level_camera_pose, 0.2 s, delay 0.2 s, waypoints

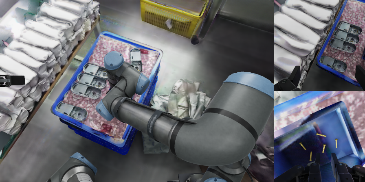R -87 907 412, -1 100 0, -70 0 -72, 20. L -406 541 289, -3 87 48, 100 1 5, 88. Camera 979, 1 91 42, 100 -1 0
R478727353499600500430500428020 L399635322497587548600501505088

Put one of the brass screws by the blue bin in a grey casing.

R478742353500600500429500430020
